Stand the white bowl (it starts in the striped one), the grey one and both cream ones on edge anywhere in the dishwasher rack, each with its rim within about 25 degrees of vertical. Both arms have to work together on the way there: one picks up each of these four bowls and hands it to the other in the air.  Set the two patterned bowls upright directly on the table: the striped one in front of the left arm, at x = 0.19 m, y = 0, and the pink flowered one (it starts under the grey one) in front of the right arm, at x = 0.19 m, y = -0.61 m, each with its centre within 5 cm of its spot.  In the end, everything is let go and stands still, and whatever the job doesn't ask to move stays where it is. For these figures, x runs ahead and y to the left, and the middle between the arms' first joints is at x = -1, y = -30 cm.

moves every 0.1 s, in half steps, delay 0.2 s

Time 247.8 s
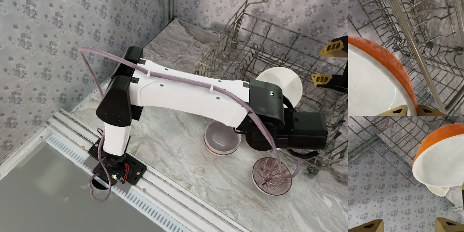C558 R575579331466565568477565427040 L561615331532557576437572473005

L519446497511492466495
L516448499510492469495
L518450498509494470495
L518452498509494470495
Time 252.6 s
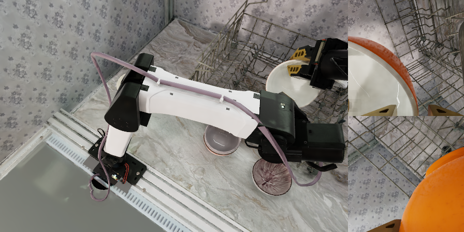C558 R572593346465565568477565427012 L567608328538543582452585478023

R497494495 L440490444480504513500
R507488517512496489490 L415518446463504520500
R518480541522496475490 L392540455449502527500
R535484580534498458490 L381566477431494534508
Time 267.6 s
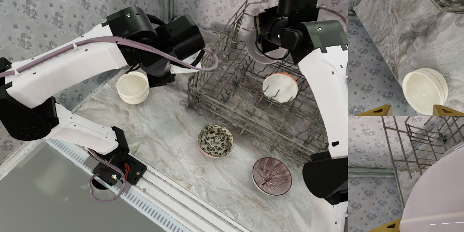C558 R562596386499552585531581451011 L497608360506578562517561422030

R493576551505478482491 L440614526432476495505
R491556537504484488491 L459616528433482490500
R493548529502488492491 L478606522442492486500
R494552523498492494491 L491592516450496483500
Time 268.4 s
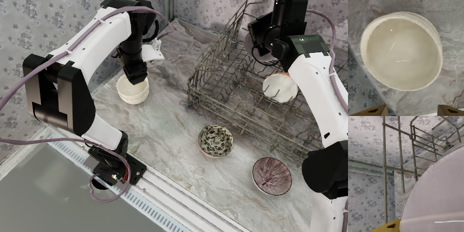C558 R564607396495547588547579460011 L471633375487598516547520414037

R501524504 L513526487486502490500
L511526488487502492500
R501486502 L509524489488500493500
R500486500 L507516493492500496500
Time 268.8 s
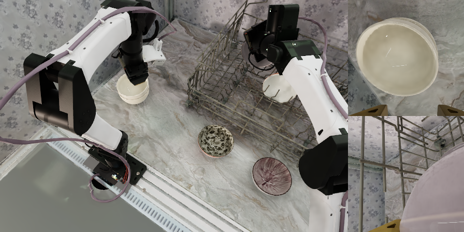C558 R563615398494551586549576458011 L472633375490598515545518413037

R500488500 L505508497
R500488500
R500488500
R500488500
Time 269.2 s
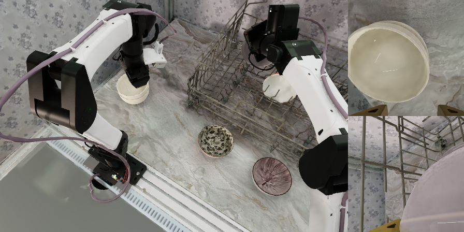C558 R563615398494551586550576458011 L473636374493599510546512412037

R500488500
R500490500
R500494500
hold
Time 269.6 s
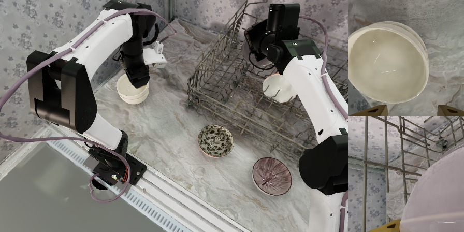C558 R563614398494550586549577459011 L473636374493599510546512412037

hold
R501504497
R501506497
R501506497
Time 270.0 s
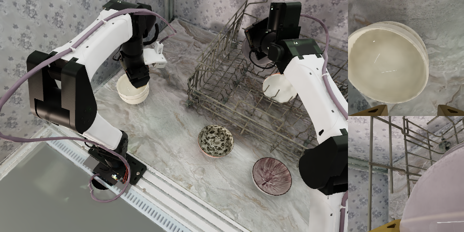C558 R563613398494549587549577460011 L473636374493599510546512412037

R501506497
R501506497
R501506497
R499506498
R507502496504504509491 L497502495501500497500
R514498493508508519491 L495506489504500495500
R522512493511510524491 L495516486504500492500
R527490494521510527491 L501520487507502488500
R524464496532508526491 L506526491507504486500
R517448500538506525491 L508532494507504486500
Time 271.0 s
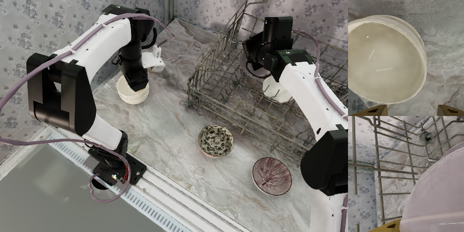C558 R565627397495555583544576452011 L471640372493599509547511412037

R504454502535504520491 L510536501507506486500
R499476506528502513491 L512536504508506487500
R502494506520502508491 L512536511507506488500
R503508505516500506491 L514538514504504492500
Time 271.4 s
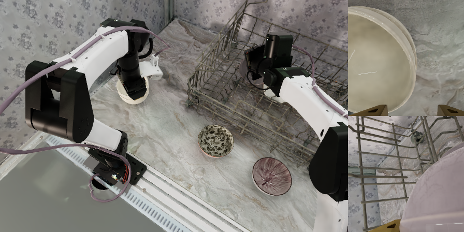C558 R568634397493550586535582455011 L470646369496600507548509413037

R506512506511500502491 L514528517504504492500
R507518507510500501491 L513524515504504492500
R509518506508498497491 L512518511504504492496
R507524507507498496491 L511514509503504493500
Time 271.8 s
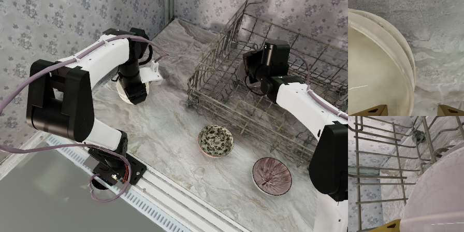C558 R567637397492545589533585460011 L470653369497600508548508412037

R506524506504498495491 L510508508503504493500
R506524506 L510502508501504494500
R505522504 L509500503501504494500
R506522501 L509500503501504494500
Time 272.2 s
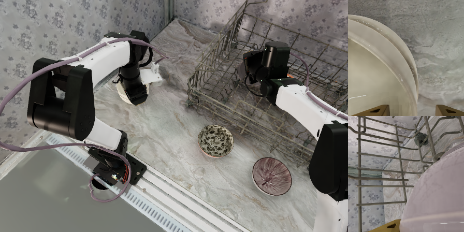C558 R568637398492542590534586462011 L471656370498600509548508412034

R506522501 L509498503501504494500
R506522501 L508498502
R504520499 L507498500
R503520501 L506498501
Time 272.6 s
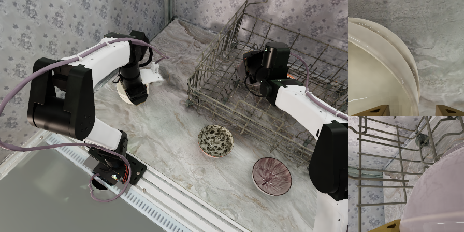C558 R568638398492541591535586464011 L471656370499600509547508412034

R502520499
R502520496
R502518496494500502491
R502518496494500502491
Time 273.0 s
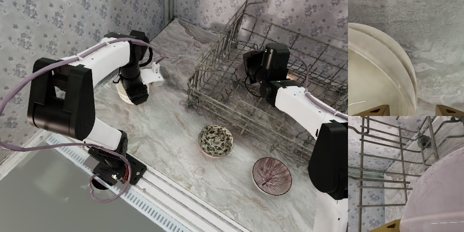C558 R568638399492540591536587465011 L472656370501600509546507412034

R502518496493500500491
R504518495493500500491
R504516495493502500491
R504516495493502500491
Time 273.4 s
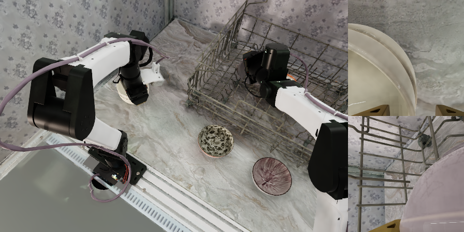C558 R568638399491540591536587466011 L472656370501600509546507412034

R504514495494502499491
R504514495494502499491
R505514497
R504514495
R504514495
R503510498
hold
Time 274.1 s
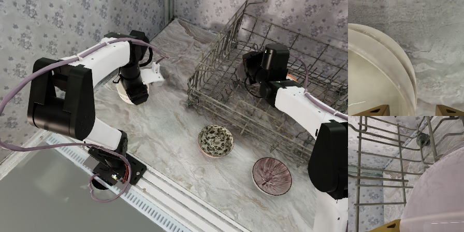C558 R568639399491541591536586465011 L472656370501600509546507412034

hold
hold
R502500499500502500514 L500500500501500502466
R502500499500502500511 L500500500501500502466
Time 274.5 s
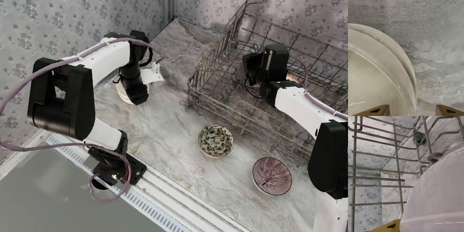C558 R568640398491542591535586464011 L472656370501600509546507412034

R502500499499502498509 L500500500501500502486
R504510495
R504510495
R504510495
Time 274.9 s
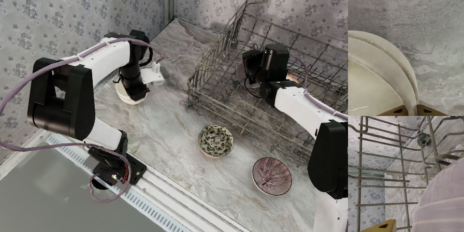C558 R568638399491540591535587466021 L472656371501600510546508411004

R505492487496502498500 L497474495
R506470477502502499500 L494446492
R506462459496500498500 L496414493503500505496
R507456442492500498500 L497388495508502509496
R496416437495498503500 L507372496521506513496
R484380434498498508500 L514366488527510515496
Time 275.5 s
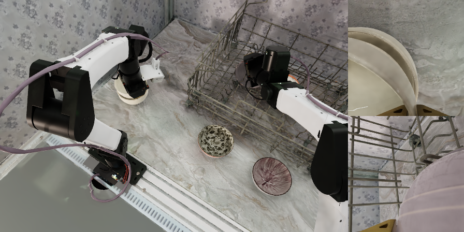C558 R570640396494544590536585461021 L472649371501599510546509411004

R470336431505498514500 L528366481538522518496
R465296430512500518500 L537364480548530518496
R465278420513502523505 L546370476558538514496
R460270411512502525505 L549370476564540512496
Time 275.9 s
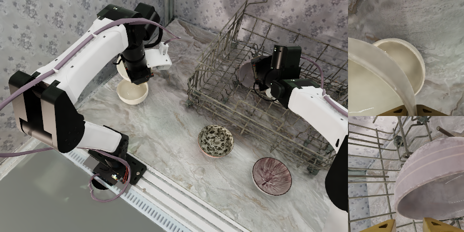C558 R573634385498554584535579450021 L479629370499596526534525409004

R453276399510500529506 L559374480569538506496
R453292387506500530500 L568374483572536500496
R449310378502498535506 L585386483572532495496
R444324371500498536500 L598392485570528489496
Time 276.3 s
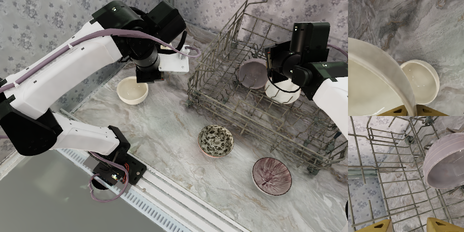C558 R572611373498558582527579445027 L492612361508586550503550414004

R429334367499496544505 L617408484566522487496
R417340363500496550500 L636420483565516485496
R403362382499496556505 L652442479560510481496
R396384399501494559500 L661458474554506480496
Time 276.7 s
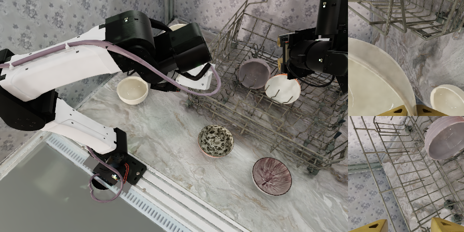C558 R569593356495563577516577438034 L508602351523571567480571432004

R398416434502494557500 L652476472549500479496
R404436458504492553500 L645486472543498478496
R427436474511492541500 L616488479538496477496
R445432486515492533500 L595484487532494476496
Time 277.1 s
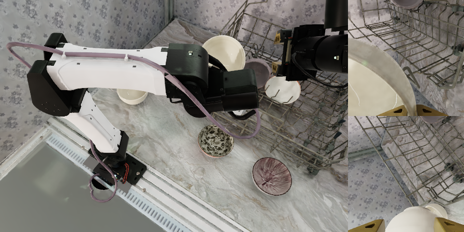C558 R558585345485567573501574432038 L532606343529558576469581450004

R454430490519492528500 L559466499526492475496
R457430493521490524500 L538454506521492474496
R457434493520490523500 L521448510517492474496
R458434495522488522500 L517450510516492477496
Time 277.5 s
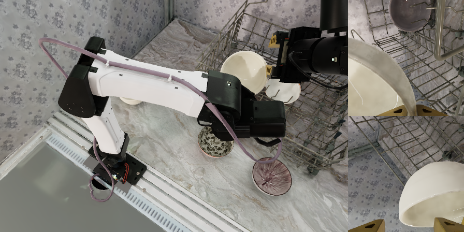C558 R556585343482568571494572430038 L544611339531551580467585458004

R463434496522490519500 L516452509514492478496
R474438498522492514500 L513454508514492481496
R486444497519496511500 L512460507512492482496
R496456498516498506500 L507474507512494489496
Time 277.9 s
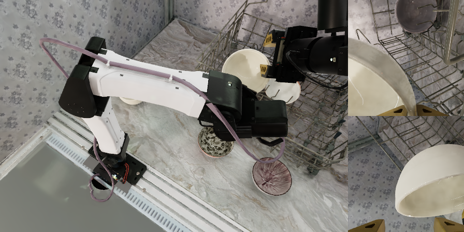C558 R552583343477566571492572431038 L545609339532549581471587460004

R500474500509498503500 L503490505509496496496
R499494503
R501506504
R503512505
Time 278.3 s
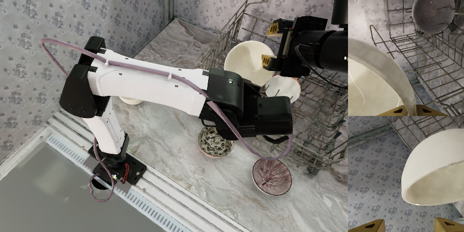C558 R550576342472558576490577437038 L546604340533542584478590463004

R503512505
R503512505 L497504499
R503512505 L497504499
R501512504 L497504499
R499512503 L498504501
R499512503 L498504501
R501512504 L497504499
R496510519501500494500 L498504501
R492510534506500494500 L498504501
R486518551508500490500 L498504501
R484520562509500489500
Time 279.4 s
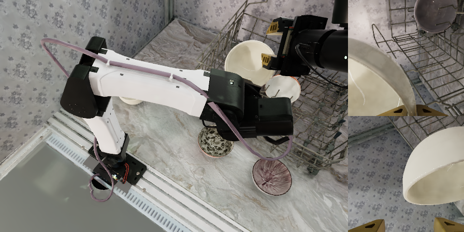C558 R550576343472558576490577437038 L546604340533541585478591464004

R484522562509500489500
R484520562509502489500
R489512548509502492496
R492502539510502493500
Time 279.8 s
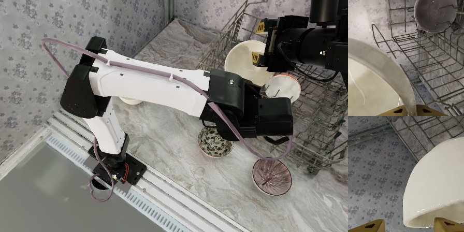C558 R548581349473559576494578438038 L546604340533541585478591464004

R498494526509504496500
R500490517509504496500
R502490513508504497500
R501492512505504497500
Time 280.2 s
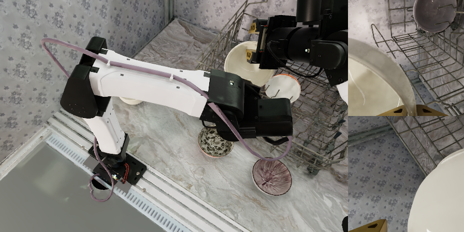C558 R546584355474558577496579439034 L546605340532541585478591464004

R501496509505504497500
R501496509505504497500
R500500507502502496466
R501502504501502497466
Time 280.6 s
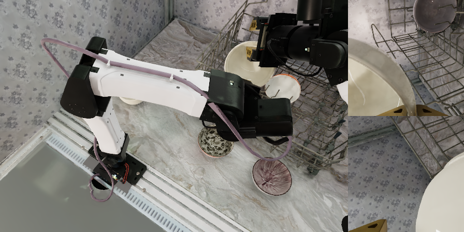C558 R546583355474557578495580440034 L546605340532541585478591464004

R506496508504502499486 L498502497
R505488511506502501494 L499502496
R504488509506502501494 L499502496
R501488509506502501494 L498502497
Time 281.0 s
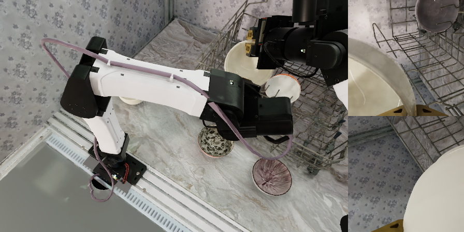C558 R545584355475559577497579439007 L546604341532541585479591465004

R501488509506502501494 L498502497497502502520
R503488508506502501494 L498502497498502501520
R502488506 L498502497498502501516
R501486494
R501484490
R501486490
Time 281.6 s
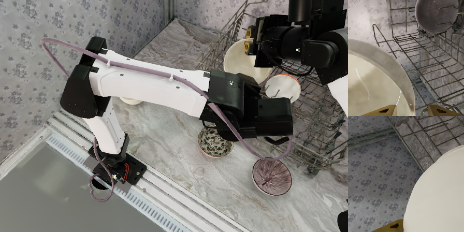C558 R545585357476558578497580440007 L546604340533541585479591465023

R502486489 L488500489500500507500
R501488490 L477496480502500513500
R501490490 L459490465491500508500
R501490490 L448484458481498501500
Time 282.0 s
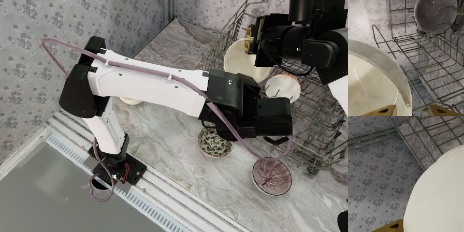C558 R545584357476557578496580440007 L546604339533542585477591464023

R526500499502500499494 L418502475467492501500
R553510510501500497494 L391520496458486502500
R591514528505502489494 L370532522447482500500
R611516543509504484494 L363550537438480498500
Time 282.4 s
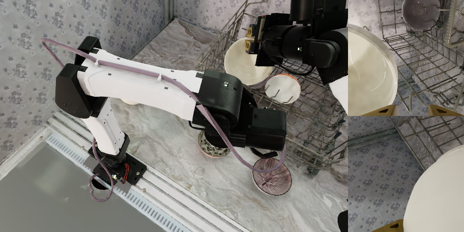C558 R547584358477557579496580441007 L539603333534550580474586457023

R627520552514504478494 L364568553437470499506
R634522559518504473494 L373576554438464498506
R636532563517502472494 L383584555445460504506
R636532563519502471494 L390588555448456509500
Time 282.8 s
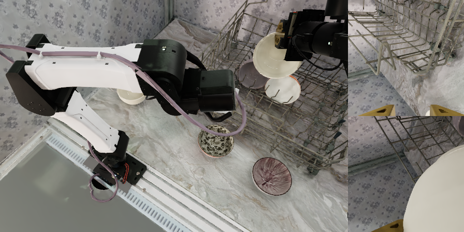C558 R569585364487555583497583444007 L516607342528569566487571431027

R634542566518500469494 L397590555452454511500
R632562570514498467494 L404590555452452511500
R630586571511494463494 L413594549450454507505
R629604570509492463494 L421594551449454503505
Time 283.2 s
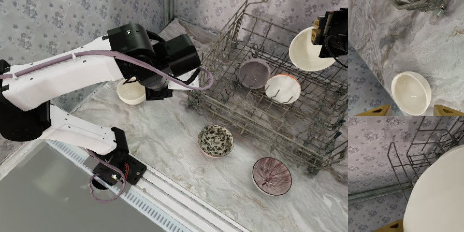C558 R594586371501547588506588453007 L494619355507584553510552415031

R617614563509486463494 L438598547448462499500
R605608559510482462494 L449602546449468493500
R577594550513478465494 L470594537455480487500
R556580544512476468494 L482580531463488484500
